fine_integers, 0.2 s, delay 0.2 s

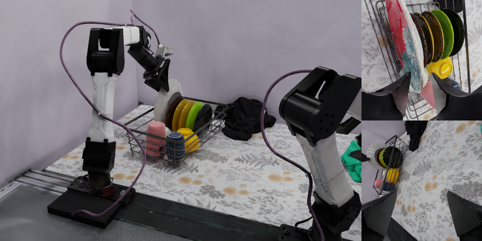R 253 -337 181, 83 50 -25, 16 -65 -75, 90. L 438 297 203, 45 -50 -74, -34 -86 37, 37. Camera -684 -224 579, 86 35 -38, 37 -93 0
25306,-33698,18059,-19744,3420,-11708,8966,43843,29694,20305,25414,-3114,7460,3657

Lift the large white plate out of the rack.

25323,-33737,18031,-19772,3442,-11717,8966,44313,29557,20031,25532,-2897,7803,3522
